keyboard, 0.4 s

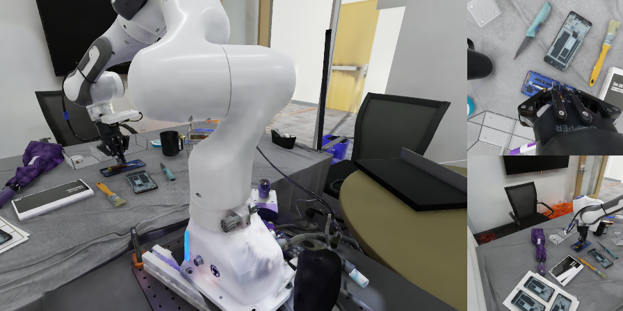R -441 383 867, 25 96 -12, -45 0 -89, 15. Camera 433, 0 38 92, 100 0 0

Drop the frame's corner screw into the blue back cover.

> d16 f11 s14 i8 e19 j8 x1
